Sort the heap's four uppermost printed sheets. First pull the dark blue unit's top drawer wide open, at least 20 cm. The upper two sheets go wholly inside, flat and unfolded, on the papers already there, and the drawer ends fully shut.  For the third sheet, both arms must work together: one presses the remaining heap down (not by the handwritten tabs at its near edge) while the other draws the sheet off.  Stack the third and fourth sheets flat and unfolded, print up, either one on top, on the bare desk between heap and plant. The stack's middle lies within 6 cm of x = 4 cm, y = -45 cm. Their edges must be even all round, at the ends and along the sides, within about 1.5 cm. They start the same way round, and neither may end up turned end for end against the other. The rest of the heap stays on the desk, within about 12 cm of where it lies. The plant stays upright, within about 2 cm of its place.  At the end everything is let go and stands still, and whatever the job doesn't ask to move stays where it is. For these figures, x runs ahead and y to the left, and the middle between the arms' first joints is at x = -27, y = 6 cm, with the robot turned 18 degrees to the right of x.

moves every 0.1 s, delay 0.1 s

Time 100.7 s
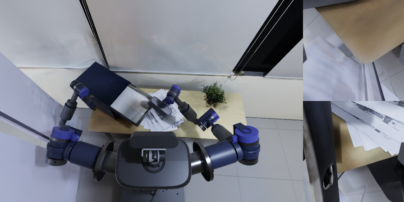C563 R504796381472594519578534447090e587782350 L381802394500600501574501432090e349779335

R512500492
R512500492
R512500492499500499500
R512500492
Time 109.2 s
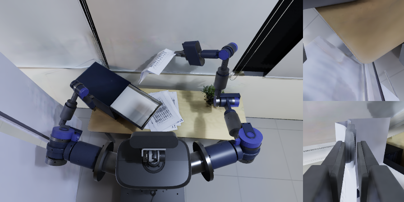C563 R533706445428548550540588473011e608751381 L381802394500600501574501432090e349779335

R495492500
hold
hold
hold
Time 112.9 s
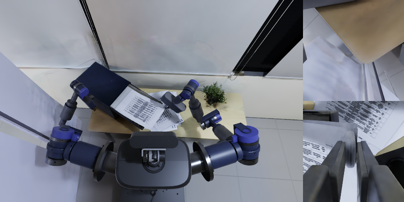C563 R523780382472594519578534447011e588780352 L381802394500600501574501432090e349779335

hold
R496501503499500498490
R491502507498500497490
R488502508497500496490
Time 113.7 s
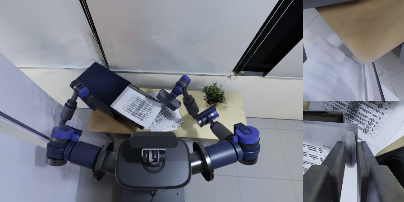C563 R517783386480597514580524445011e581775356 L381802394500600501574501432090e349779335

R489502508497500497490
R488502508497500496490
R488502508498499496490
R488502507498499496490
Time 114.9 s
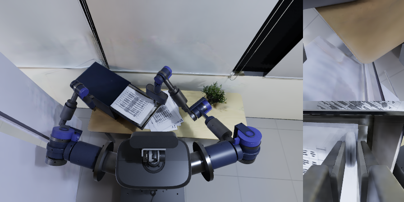C563 R505788394495600503582506443011e569764362 L381802394500600501574501432090e349779335

R499514500500500499490
R499514500499500499490
R500514500
R500509500
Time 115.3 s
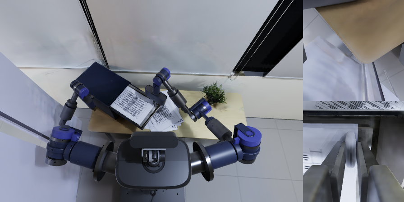C563 R504793394496600502582505443011e569765361 L381802394500600501574501432090e349779335

R500503500500499499514
R500500500500499499513
R500500500500500500506
hold
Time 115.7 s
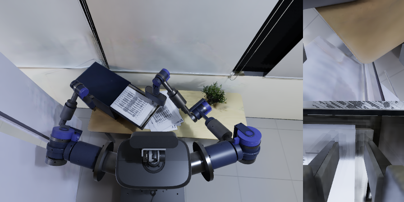C563 R504795394497600502582504443024e570766360 L381802394500600501574501432090e349779335

hold
hold
R500490500
R500480500
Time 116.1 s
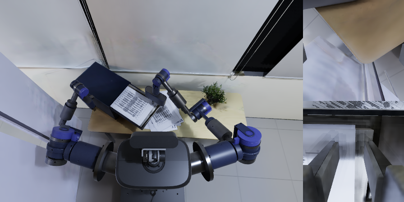C563 R505794394497600501582503443024e569765361 L381802394500600501574501432090e349779335

R499473501502500503500
R499470501505500507500
R500482501503500505500
R500496500
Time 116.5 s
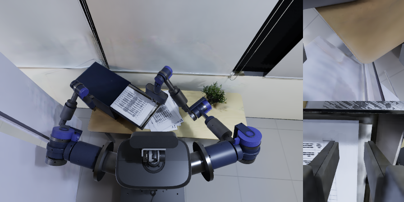C563 R504783395491599506582511444024e569763362 L381802394500600501574501432090e349779335

R500500500
hold
hold
R503501495501500501484 L500497501500500500487
R506501490502500502484 L501493502500501500487
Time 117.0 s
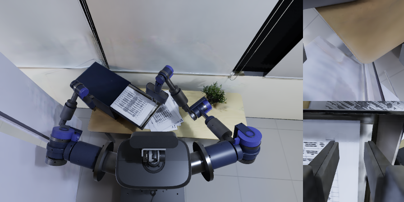C563 R504783394490599507582512444012e570764362 L381802394500600501574501432082e349779336

R507502488502500503495 L501491502500501500495
R507502488502500503500 L501491502
R507502487502500502500 L502491502
R508502488502500502500 L502491503500501500500
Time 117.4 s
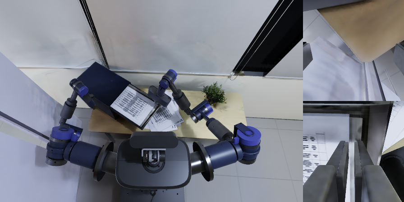C563 R508784388486599510582517445005e573770358 L382798395499600501573501432078e350778339

R508501488502500503500 L502491503
R507501488502500503500 L502490502
R505501491 L501493501
R503505492501500502495 L501494502500501500486
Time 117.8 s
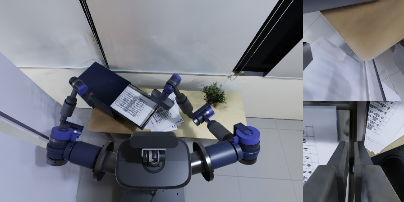C563 R510784384483598512581521445005e576774355 L382795396499600501572501431078e351777342

R502508491502500503495 L501492502500502500486
R503510490502501503500 L502490502500501500495e495492508
R503510490502501503500 L502491503e494491508
R503510490502500504500 L501491503500501500500
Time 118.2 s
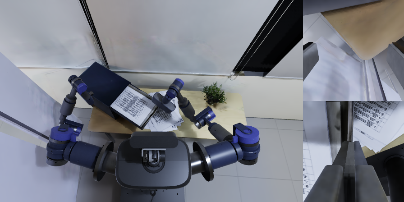C563 R511787380479597515580526445000e579778351 L383791396500600501572501430065e351775345

R503510490502500504500 L501490502
R503511489502500503500 L501490502499501500500
R503510489502500503500 L502491503
R502506494e511506496 L502495502e491492504
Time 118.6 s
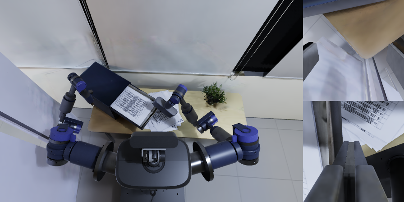C563 R512791376473595518578532446000e584783346 L383787397500600500571500429065e351772348

R497505498e506502500 L503493501500501499485e490490505
R493505500501500501500 L503489502500502500485
R492506499 L506486503500502500495
R492506499 L507486503
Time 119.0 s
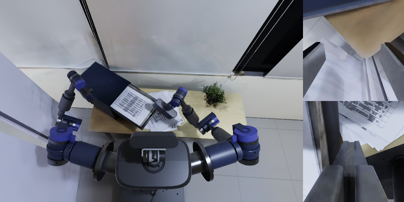C563 R510793375472594519578534447000e586785345 L385783398500600500569500428052e349769352

R494504499 L505490502e494489508
R492502503501500501500 L505495500e490489504
R489501507 L505497499500501500500
R489500508 L507497499
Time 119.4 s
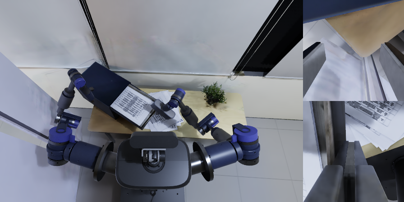C563 R507795376472594519577535447000e585785344 L387781398500600499569499428052e349765355

R489501508501500501500 L507497500
R488500509 L507497500500501500500e495492504
R488500508 L508497499e492491504
R488499508501500501500 L506497499500501500500
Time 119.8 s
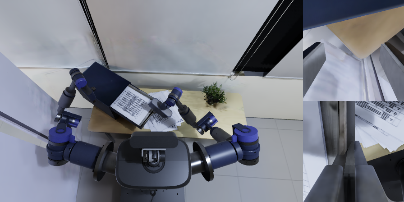C563 R502795379471593520577536447000e583784345 L390780398500600499568499427052e349764356

R492499506 L505498500
R492500506 L506499499500501500493
R489500507500500501500 L508500498500501500493e497495502
R488500508 L509500498e496494503
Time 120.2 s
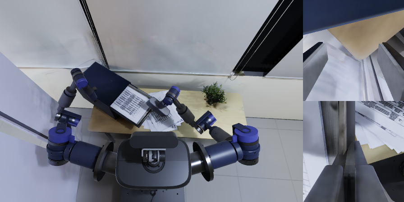C563 R498795382470593521576537447000e581782346 L393779397500600499567499426046e349763357

R488500508501500501500e499495508 L508499498
R488499509e500495508 L509499498500501500500
R489499509501500501500 L510500498
R489500509 L509500498500501500500e500496503
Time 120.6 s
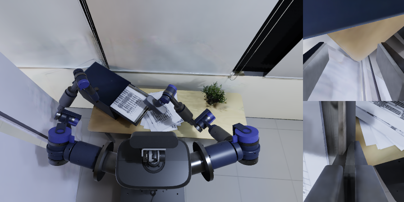C563 R493795386468592522576539447000e579780348 L397779397501600499567499425046e349762359

R491500506 L506500499e496494502
R491499506501500501500 L506500499
R489500507 L508500498500501500500
R489500508501500501500 L509500498
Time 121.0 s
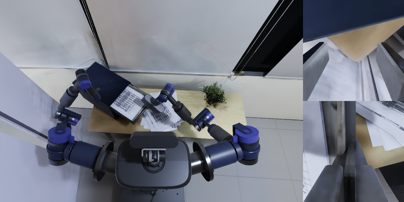C563 R488795388467592523575540448000e577779350 L400779396500600499566499425046e350761360

R488500508e500494509 L509499498
R488500508500500501500e500493510 L509499498501501500500
R488499509501499502500 L509500498e500496504
R488499509 L510500498e500495504
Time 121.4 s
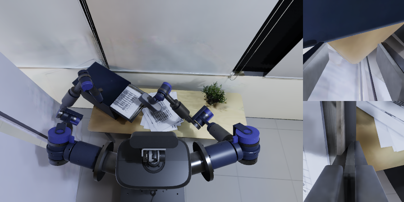C563 R483795392465591523575542448000e576777352 L404779395500600499565499424046e352761361

R492500506 L506499499500501500500
R492500506 L506500499500501500493
R490499507501500501500 L508500499500501500493
R488499508 L510500498
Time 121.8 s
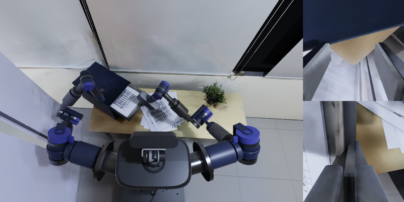C563 R479795395464590524574543449000e574775353 L407779394500600499564499423040e354760363

R488500508 L510500498
R488500508501500501500e497493507 L509500498500501500500
R488499508e498493507 L509499498e502496504
R488499509 L509499498e502496505
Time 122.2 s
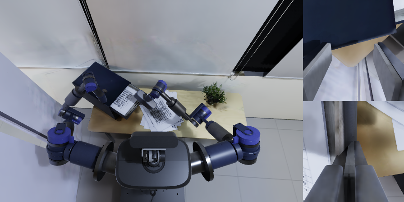C563 R474796398464590525574544449000e572773354 L411779393500600499563499423039e356760364

R492500507500500501500 L506500499
R492499506 L506500499500501500500
R490500507501500501500 L508500498
R488500508 L510500498
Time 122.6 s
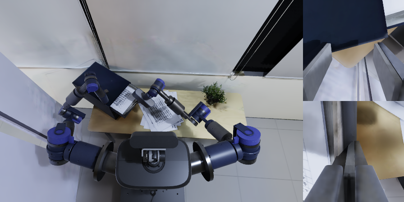C563 R470796401463589525573545449000e570771356 L413779393500600499563499422039e357760365

R488500508501500501500 L510500498500501500500
R488499508 L509499498
R488499508501500501500 L509499498500501500500
R488499508 L509500498
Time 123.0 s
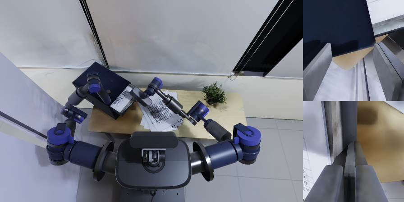C563 R465796405461588527573547450000e567768356 L418779392500600499562499421039e361760366

R491500506 L507500499
R491499506501500501500 L506500499500501500494e501496503
R489499507 L508500498500501500494e502496504
R488500508500500501500 L509499498
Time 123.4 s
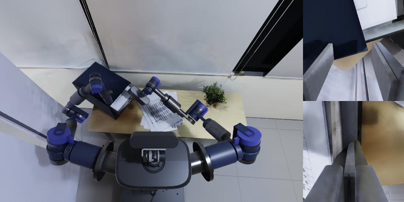C563 R461796407461588527572548450000e564766357 L420779391500600499561499421035e363759367

R488500509501500501500 L509499498500501500500
R488500508 L509500498
R488499508501500501500 L509500498
R488499508 L509500498500501500500
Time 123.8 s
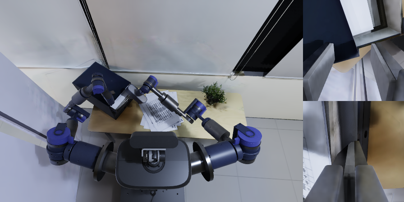C563 R456796410460587528571549450000e561764357 L424778390500600499560499420034e365759369

R492499506 L507500499
R492499506500500501500 L507500499
R489499507501500502500 L508500498
R488499508 L509499498500501500500
